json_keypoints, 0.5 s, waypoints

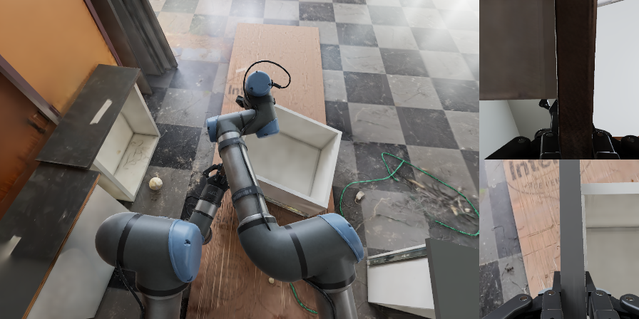R 943 -43 311, 44 8 -89, -24 -95 -21, 21. L 692 21 294, 96 -26 7, 24 95 21, 22. Camera 256 -72 1091, 49 5 -87, 11 -99 0
{"right": {"points": [889.5, -53.0, 418.6, 947.8, -23.8, 315.8, 937.7, -63.0, 307.2]}, "left": {"points": [576.3, 53.0, 285.4, 696.9, 41.3, 298.6, 686.6, 1.6, 289.8]}}

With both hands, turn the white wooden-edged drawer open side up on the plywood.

{"right": {"points": [896.5, -27.3, 392.7, 950.8, -15.6, 285.9, 945.9, -35.0, 283.2]}, "left": {"points": [580.9, 70.5, 256.3, 698.9, 49.2, 267.4, 694.0, 30.0, 264.6]}}
